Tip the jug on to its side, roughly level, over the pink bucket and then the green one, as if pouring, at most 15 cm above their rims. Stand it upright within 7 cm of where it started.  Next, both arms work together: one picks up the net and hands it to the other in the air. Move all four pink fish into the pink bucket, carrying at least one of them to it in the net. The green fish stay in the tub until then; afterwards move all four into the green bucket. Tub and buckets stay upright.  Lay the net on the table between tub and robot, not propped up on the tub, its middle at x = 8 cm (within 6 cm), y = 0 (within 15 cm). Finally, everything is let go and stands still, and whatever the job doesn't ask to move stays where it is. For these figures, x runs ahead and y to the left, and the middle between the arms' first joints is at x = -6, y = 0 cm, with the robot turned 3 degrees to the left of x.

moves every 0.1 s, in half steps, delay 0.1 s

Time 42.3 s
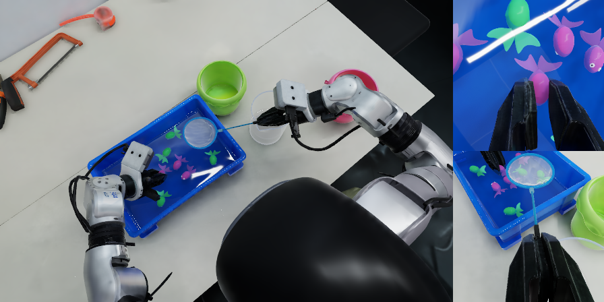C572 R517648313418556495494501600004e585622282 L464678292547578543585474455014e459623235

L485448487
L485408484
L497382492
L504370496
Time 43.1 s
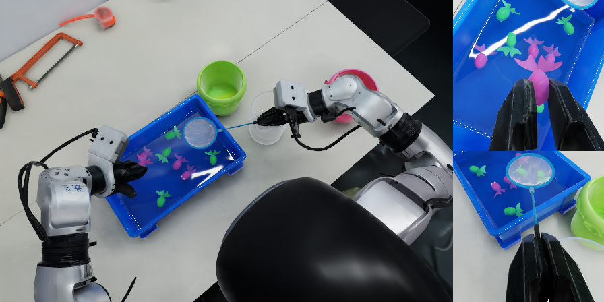C572 R517648313418556495494501600004e585622282 L459650289545579542586475455014e452610230

L503492503
L500494503
L500494503
L500494503
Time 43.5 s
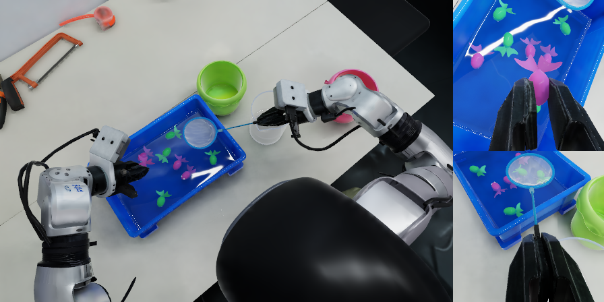C572 R517648313418556495494501600004e585622282 L460650288546578542585474455014e452610230

L500496503
hold
hold
hold
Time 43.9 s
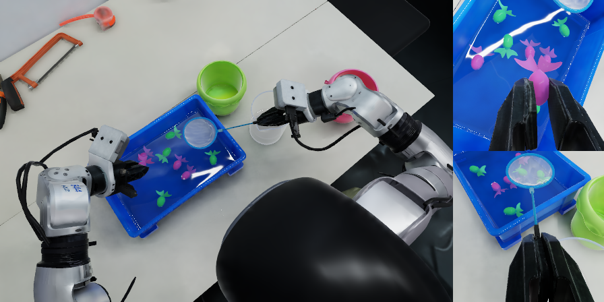C572 R517648313418556495494501600004e585622282 L460649289547578542585473455014e452610230

hold
L518500510502504504500
L534500522506508508500
L554500536508512515500
L563500541511516518500
L550500531509512517500
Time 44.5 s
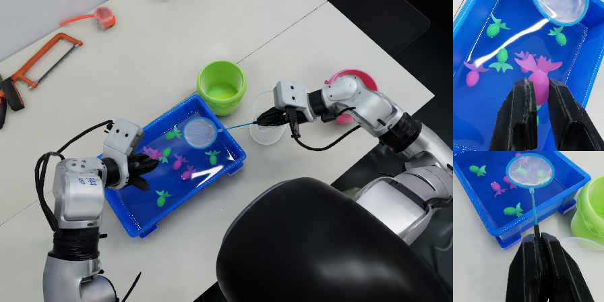C572 R517648313418556495494501600004e585622282 L466649293545578543584479449014e453611233

L548500533509512517500
L553500537511512518500
L546502533509510517500
L534508528507508517500
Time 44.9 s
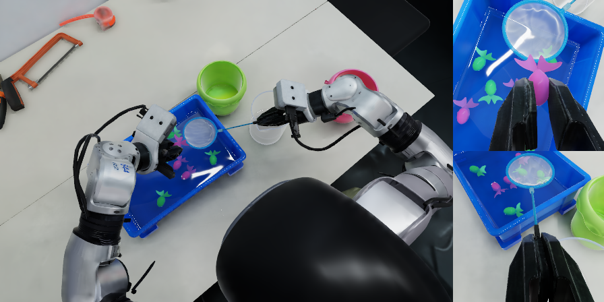C572 R517648313418556495494501600004e585622282 L477649299544579544580489441014e456612239

L530510527507508517500
L530510524506508514500
L519514520503504511500
L515516516503502508500
